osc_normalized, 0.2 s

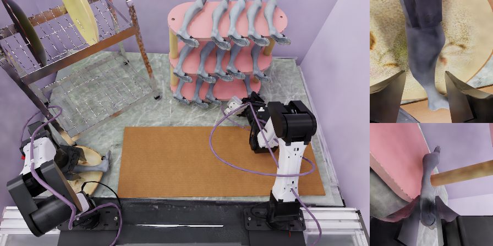R 484 -281 59, 98 20 -7, 14 -38 92, 21. L 171 371 32, 15 3 -99, 97 -17 14, 60. Camera -184 19 944, 52 -2 -86, 0 -100 3

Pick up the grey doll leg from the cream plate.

[0.000, -0.001, -0.003, 0.000, 0.000, 0.000, 1.00, -0.001, 0.000, -0.003, 0.000, 0.000, 0.000, -0.37]
